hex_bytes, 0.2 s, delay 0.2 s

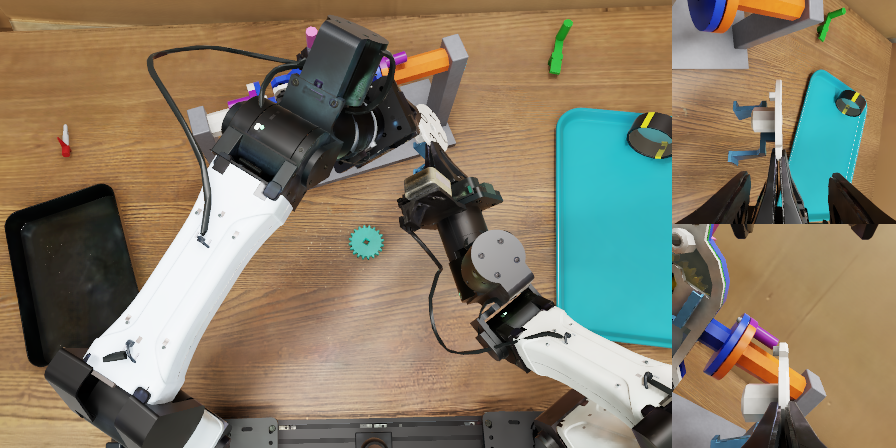R 111 658 328, -26 -4 97, 76 -63 17, 5. L 58 584 328, 51 73 46, 75 -64 17, 39. Camera 908, -2 94 33, 100 2 0

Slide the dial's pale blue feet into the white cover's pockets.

8067F87FD8147FF805FFF800800800800800800945
